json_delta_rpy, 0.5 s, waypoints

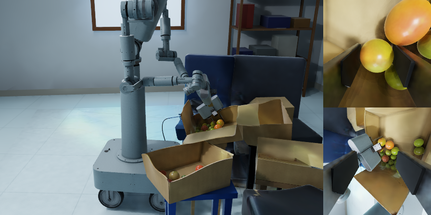R 465 -164 387, 26 68 -69, 11 -73 -68, 62. L 544 12 171, 54 6 -84, -80 -27 -54, 48. Base. Head -24 71. Camera 388 -2063 1027, -10 93 -34, 99 11 0

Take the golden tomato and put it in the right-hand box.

{"right": {"position": {"x": -0.3, "y": -0.5, "z": 1.0}, "rotation": {"roll": 0.0, "pitch": 0.0, "yaw": -0.1}, "grip": 0.71}, "left": {"position": {"x": -36.0, "y": -2.0, "z": 56.0}, "rotation": {"roll": -0.3, "pitch": 0.5, "yaw": -0.3}, "grip": 0.52}}
